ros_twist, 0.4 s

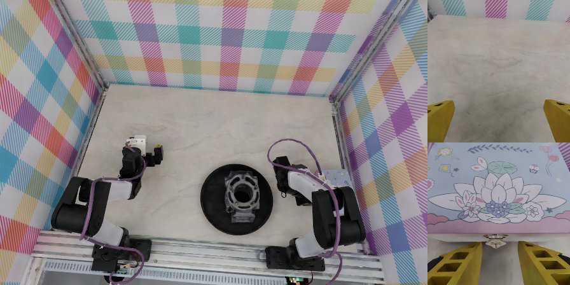R 227 -389 57, 6 -77 -63, -99 -11 4, 35. L 382 278 71, 89 2 -46, 4 -100 3, 93. Camera -90 -10 1000, 48 1 -88, 5 -100 1

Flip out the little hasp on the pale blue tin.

right_twist: {linear: {x: -0.002, y: -0.001, z: -0.006}, angular: {x: 0.00, y: 0.01, z: -0.01}}
right_gripper: {position: 0.034}
left_twist: {linear: {x: 0.000, y: 0.000, z: 0.000}, angular: {x: 0.00, y: 0.00, z: 0.00}}
left_gripper: {position: 0.093}
